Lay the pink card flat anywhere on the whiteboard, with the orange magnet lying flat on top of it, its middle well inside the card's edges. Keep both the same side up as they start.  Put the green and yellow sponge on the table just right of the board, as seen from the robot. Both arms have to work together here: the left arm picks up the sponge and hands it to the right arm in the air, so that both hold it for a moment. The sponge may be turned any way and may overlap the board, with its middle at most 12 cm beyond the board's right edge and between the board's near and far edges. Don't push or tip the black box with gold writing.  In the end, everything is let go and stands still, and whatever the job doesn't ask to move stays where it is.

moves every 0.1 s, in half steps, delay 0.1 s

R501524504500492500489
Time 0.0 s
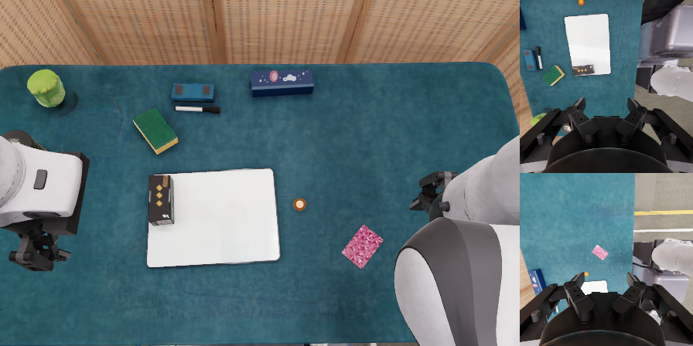C568 R559637278499600502496502400085e554556158 L431640284500600500500500400085e429555165

R503548510500484500489
R504574517500476500493
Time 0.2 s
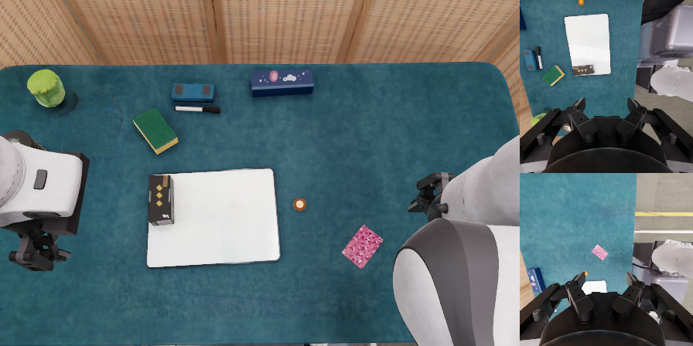C568 R559642279499600502502502400074e555555160 L431640284500600500500500400085e429555165

R507578520500468500500
R506594523500458500500
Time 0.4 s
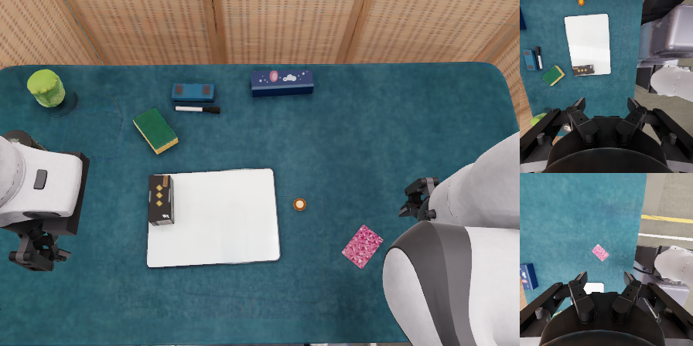C568 R560650280499600502514502401074e556553164 L431640284500600500500500400085e429555165

R507610527499452498500
R507626530499448498500
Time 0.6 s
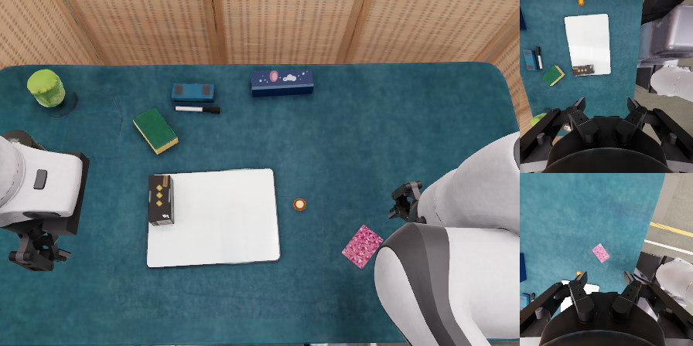C568 R561661282499600501532501405074e558550173 L431640284500600500500500400085e429555165

R508626531500446500500
R508618529500450500500
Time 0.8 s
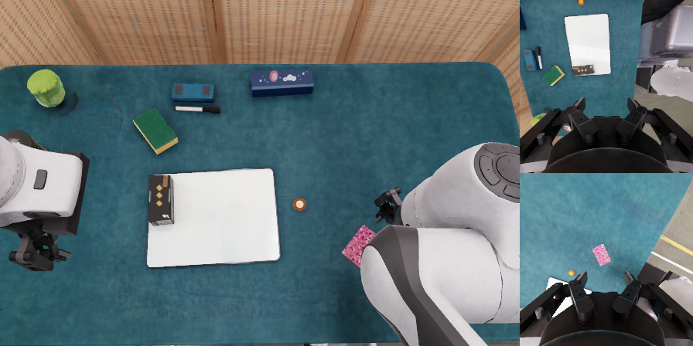C568 R561674285500600500551500414074e559548186 L431640284500600500500500400085e429555165

R509610523500454500500
R503586518500464500500
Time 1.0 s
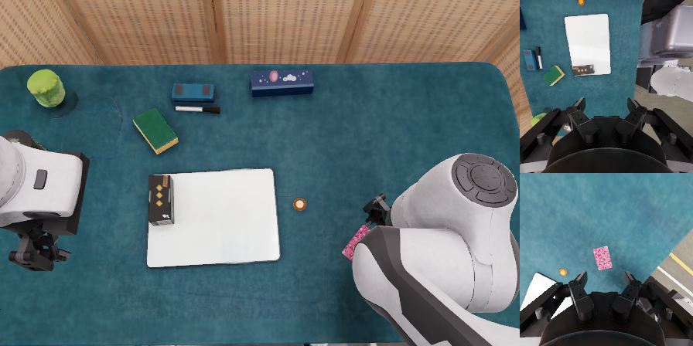C568 R562686287500600500565500424074e559547199 L431640284500600500500500400085e429555165

R502568513500472500500
R501548509500480500500
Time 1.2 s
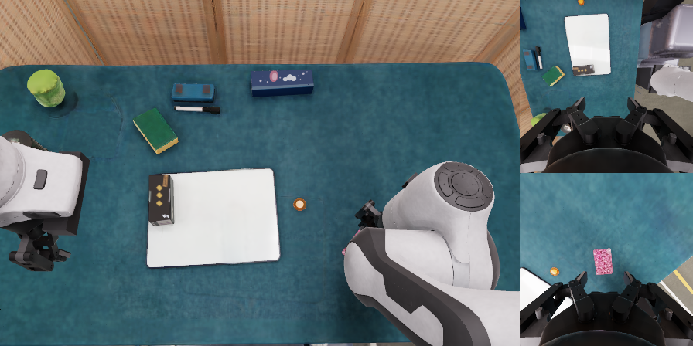C568 R562693288500600499573499431074e558548208 L431640284500600500500500400085e429555165

R501544504500486500500
R501526502500494500500
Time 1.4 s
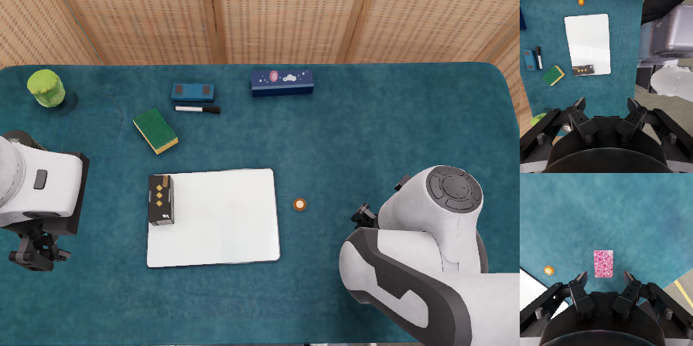C568 R562698288500600499576499436074e557549213 L431640284500600500500500400085e429555165

R500508503
R500496503
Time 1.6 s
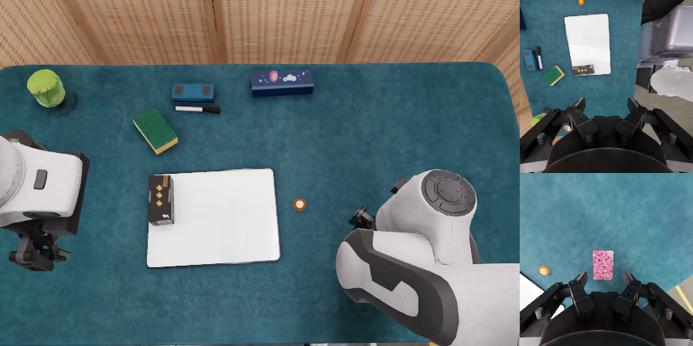C568 R562699289500600499577499436074e557549215 L431640284500600500500500400085e429555165

hold
hold
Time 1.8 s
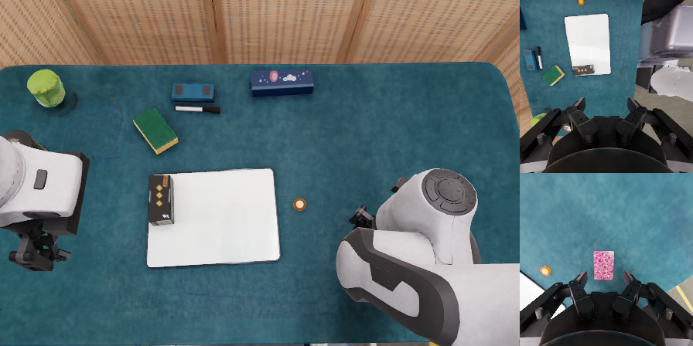C568 R562699289500600499577499436074e557549215 L431640284500600500500500400085e429555165

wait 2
R498522504
R496542508
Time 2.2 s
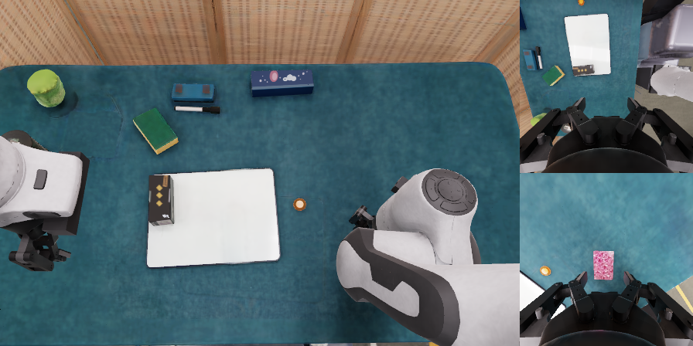C568 R562699289500600499576499436074e556550217 L431640284500600500500500400085e429555165

R495562511
R495560511501502502500
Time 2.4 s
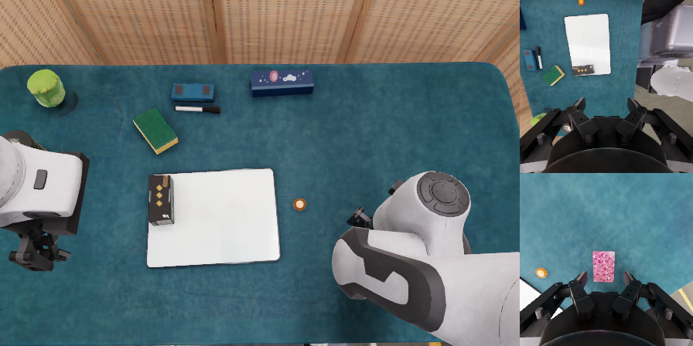C568 R561706289500600499577499436074e555552223 L431640284500600500500500400085e429555165

R497544507
R501530504
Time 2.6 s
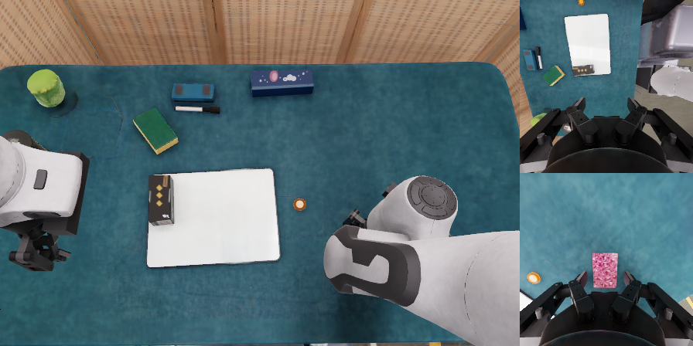C568 R561711290500600499576500435074e554554229 L431640284500600500500500400085e429555165

R501520502
R500516503
